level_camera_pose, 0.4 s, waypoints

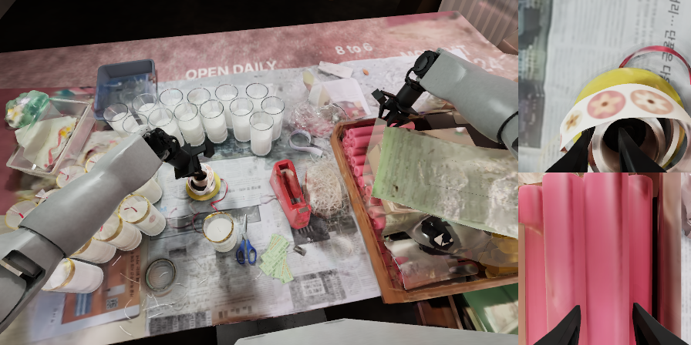R 415 677 540, -33 89 -31, -13 28 95, 41. L -198 747 406, 36 93 9, 25 0 -97, 23. Base. Head -10 62. Camera 802, 0 88 47, 100 0 0
R604669385467589469487528595041 L450687352536593509525500403023 B500500500 E500500

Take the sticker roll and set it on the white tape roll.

R604670385467589469488528595042 L452685350536593508525498403024 B499501500
